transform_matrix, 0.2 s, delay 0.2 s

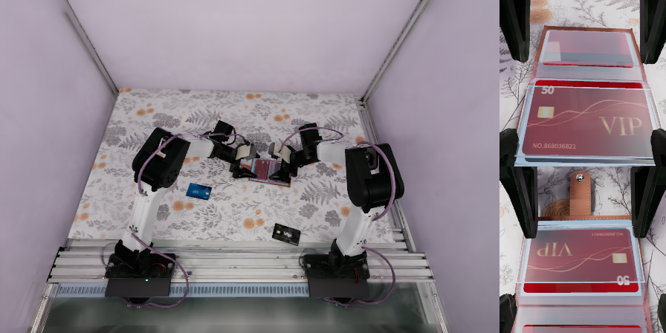R 351 -120 39, 12 68 -72, 99 -17 0, 92. L 363 -52 21, -14 -87 -46, -99 16 1, 87. Camera -110 4 850, 49 -4 -87, 0 -100 4
right matrix: 0.120 0.985 0.122 0.351 0.708 -0.171 0.685 -0.120 0.695 0.004 -0.719 0.039; gripper: 0.092
left matrix: -0.059 -0.988 -0.144 0.363 -0.459 0.155 -0.875 -0.052 0.886 0.014 -0.463 0.021; gripper: 0.087

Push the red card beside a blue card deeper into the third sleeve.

right matrix: 0.133 0.987 0.094 0.345 0.706 -0.161 0.689 -0.120 0.695 -0.025 -0.718 0.039; gripper: 0.093
left matrix: -0.060 -0.988 -0.143 0.362 -0.477 0.154 -0.865 -0.051 0.877 0.016 -0.480 0.018
